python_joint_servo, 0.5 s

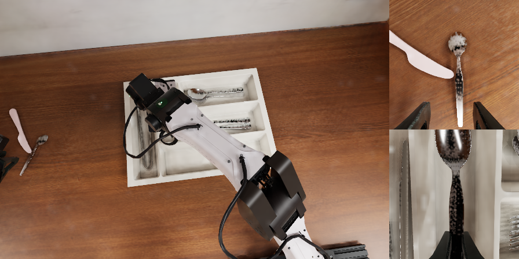R joints 38 134 116 -56 12 35, 433 46 80, 33 0 -94, 1 -100 0, 9. L joints 44 115 84 -44 29 74, 364 489 86, 49 -20 -85, -53 -84 -11, 36. Camera 162 9 756, 32 -5 -95, -11 -99 1
right.servo_j([0.671, 2.330, 2.016, -0.972, 0.214, 0.616])
right.gripper.move(0.009)
left.servo_j([0.761, 1.998, 1.469, -0.771, 0.511, 1.296])
left.gripper.move(0.036)

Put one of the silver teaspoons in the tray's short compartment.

right.servo_j([0.671, 2.333, 1.956, -0.907, 0.213, 0.624])
right.gripper.move(0.000)
left.servo_j([0.772, 2.044, 1.446, -0.738, 0.510, 1.297])
